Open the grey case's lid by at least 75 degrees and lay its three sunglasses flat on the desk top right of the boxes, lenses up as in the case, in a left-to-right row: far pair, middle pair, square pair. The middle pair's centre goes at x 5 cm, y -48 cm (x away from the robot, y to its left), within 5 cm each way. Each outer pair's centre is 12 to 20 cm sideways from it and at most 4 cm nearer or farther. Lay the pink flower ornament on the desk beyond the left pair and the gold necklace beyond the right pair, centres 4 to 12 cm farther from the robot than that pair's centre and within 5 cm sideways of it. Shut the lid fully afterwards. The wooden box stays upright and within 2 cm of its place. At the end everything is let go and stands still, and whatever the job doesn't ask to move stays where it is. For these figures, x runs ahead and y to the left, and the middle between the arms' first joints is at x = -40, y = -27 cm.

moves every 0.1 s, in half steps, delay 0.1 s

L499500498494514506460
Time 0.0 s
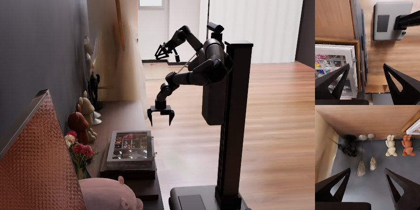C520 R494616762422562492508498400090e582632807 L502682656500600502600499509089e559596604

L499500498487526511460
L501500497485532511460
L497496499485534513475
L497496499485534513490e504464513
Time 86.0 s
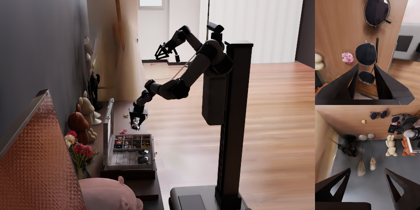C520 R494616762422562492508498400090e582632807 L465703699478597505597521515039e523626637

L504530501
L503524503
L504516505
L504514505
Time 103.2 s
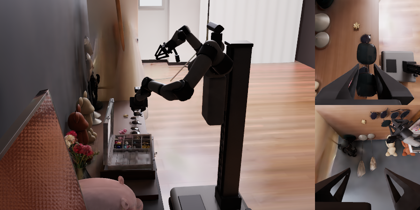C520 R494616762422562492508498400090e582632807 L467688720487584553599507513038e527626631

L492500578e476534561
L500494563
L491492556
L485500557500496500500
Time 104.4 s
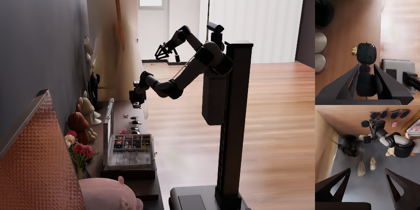C520 R494616762422562492508498400090e582632807 L464689755485584552598508517038e518634661

L491500575502498499500
L500488563
L499500561
L490522560502498499500
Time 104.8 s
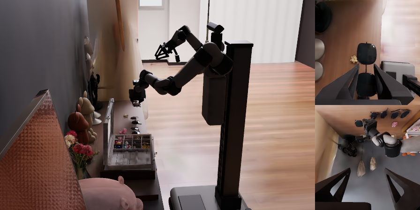C520 R494616762422562492508498400090e582632807 L462691766484584552598507518038e517633673

L495524561
L502526552
L500536532
L499538511
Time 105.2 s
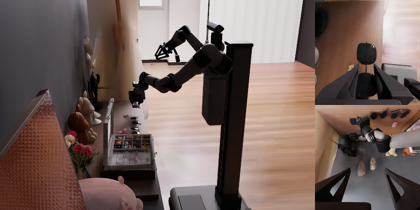C520 R494616762422562492508498400090e582632807 L461697775484584552598508518038e518633683

L500536500
L499528504
L499522511
L498520507
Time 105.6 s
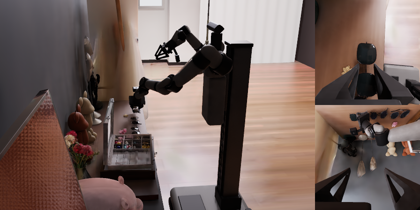C520 R494616762422562492508498400090e582632807 L461705774484585551598507518038e519634686

L500514506
L500506506
L497506505
L497506505
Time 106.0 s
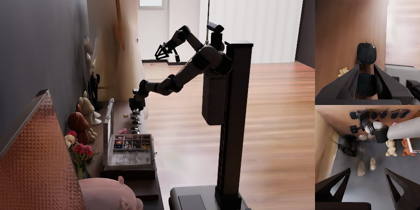C520 R494616762422562492508498400090e582632807 L461709775484584551598507518038e520635688

L499506504
L499506504e505512503
L499506504e505512503
L505510503
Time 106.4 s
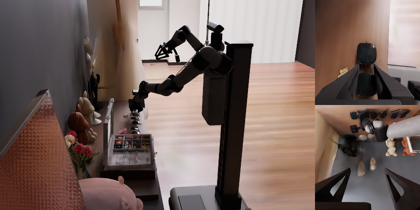C520 R494616762422562492508498400090e582632807 L460710775483584551598509519038e521635689

L505506503
L504506501
L504504501
L504504499
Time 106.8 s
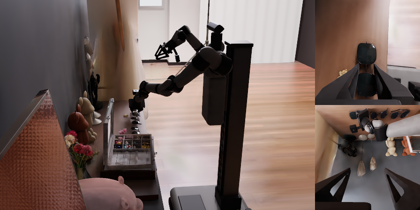C520 R494616762422562492508498400090e582632807 L461710775483584552598508519038e521636689

L504504499
L502504499
hold
hold
L501504497
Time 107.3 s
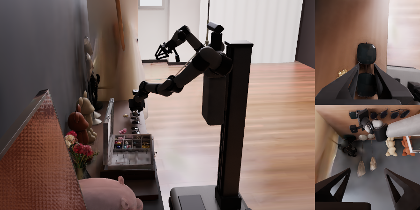C520 R494616762422562492508498400090e582632807 L461710776484584552598507519038e521636689

hold
L502502499500498500518
L502502499500498500518
L497500499500500500512
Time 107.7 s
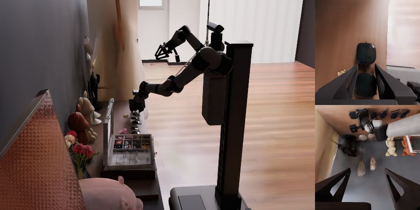C520 R494616762422562492508498400090e582632807 L461711775484584552598507519048e521636689

L496494501
L497494503
L497492505
L497492505
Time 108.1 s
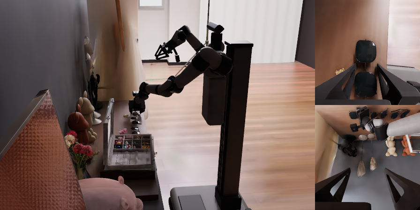C520 R494616762422562492508498400090e582632807 L461712775485584552598506519054e521637688

L501478496
L504466486
L505466475
L503478463
L496468436491498505500
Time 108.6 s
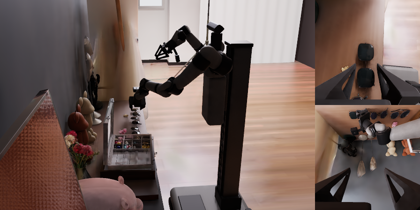C520 R494616762422562492508498400090e582632807 L462704773485583554598506519054e520637682

L491452415487498506500
L483444396486498509500
L481448390484498507500
L483450390484500507500
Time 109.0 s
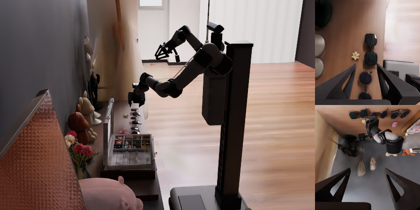C520 R494616762422562492508498400090e582632807 L461693758481586548598511519054e518635668

L484446394485500507500
L484442394485500507500
L484444392485498505500
L481440390485498507500
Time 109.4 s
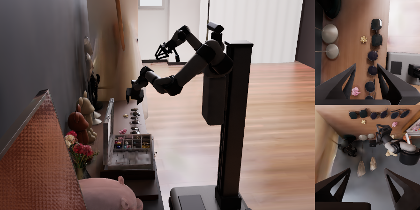C520 R494616762422562492508498400090e582632807 L459682739478589540597517516054e517626652

L482438392485498507500
L484438394485498507500
L482436394485498507500
L482438394487498506500
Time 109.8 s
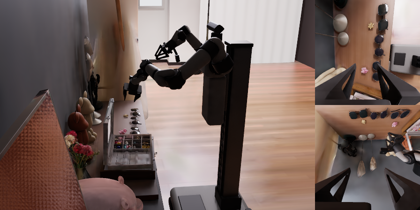C520 R494616762422562492508498400090e582632807 L456669719473591531596523514054e519613639

L482436394487498506500
L482436394487498506500
L484434398487498506500
L484434398486500509500
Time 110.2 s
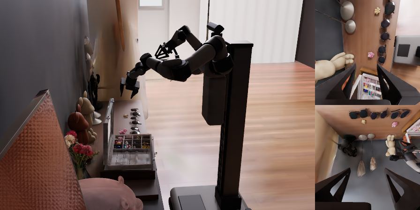C520 R494616762422562492508498400090e582632807 L453657699470593523595528513054e525600628

L485432397486500509500
L485434396486498509500
L484438394485498507500e551456464
L488460405487500506500e544474469
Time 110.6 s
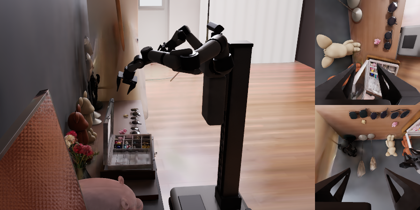C520 R494616762422562492508498400090e582632807 L450644680466593515594533510054e534588621

L489480415490500508500
L494494422491500505500
L496498449494498502500
L495502447492498502500
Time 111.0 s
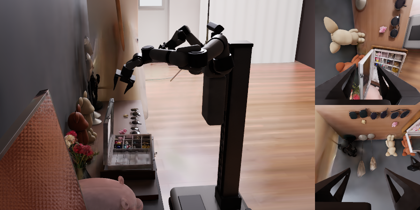C520 R494616762422562492508498400090e582632807 L448639664461592509592538508054e542585616

L492506437490500503500
L493508420490498503500
L495506439492498502500
L498508454494500502500
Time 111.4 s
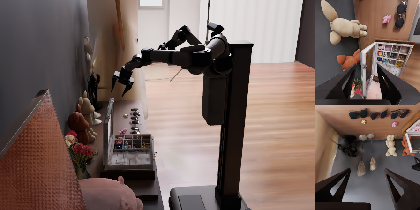C520 R494616762422562492508498400090e582632807 L446639653459591504591541505054e546583613

L498510461494500502500
L498510456
L498508461496498499500
L496506470
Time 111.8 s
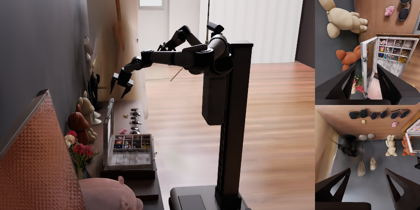C520 R494616762422562492508498400090e582632807 L446640647458591501591542504054e548583612

L497504478496500501500
L500506479
L501504483
L501504483
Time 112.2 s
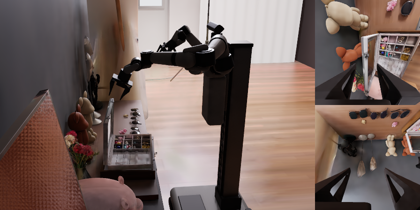C520 R494616762422562492508498400090e582632807 L445640643457590500590543503054e549583612

L499504484496500501500
L499504484
L499504485
L500506487
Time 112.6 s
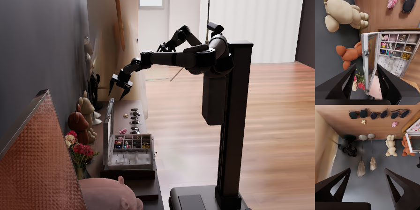C520 R494616762422562492508498400090e582632807 L445640641457590499590543502054e549583611

L501506489
L502504493
L500504494
L501504496
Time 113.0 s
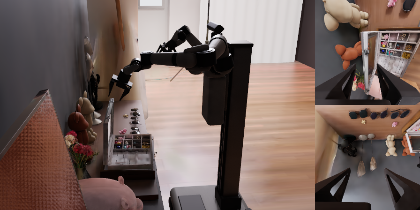C520 R494616762422562492508498400090e582632807 L445640641457590499590543502054e550583611

L501504496
L501504497
L501504497
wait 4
L487522498500500500495
L472544499500500500495
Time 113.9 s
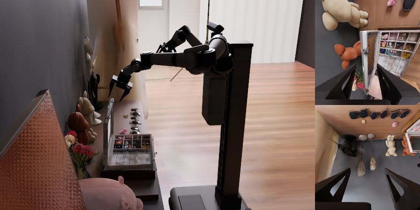C520 R494616762422562492508498400090e582632807 L445641639457590498590543502054e549584611

L464560505501500497492
L463560516501502497492
L507536515502502508494
L549512514501502516500
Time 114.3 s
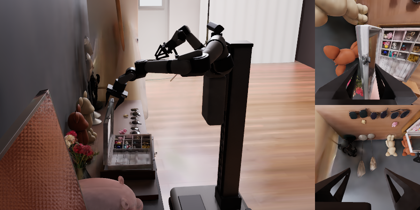C520 R494616762422562492508498400090e582632807 L440652639457590498590543503043e545589612

L552498500500498513500
L551506490499496511500
L559510495501498515500
L556514503501500510500
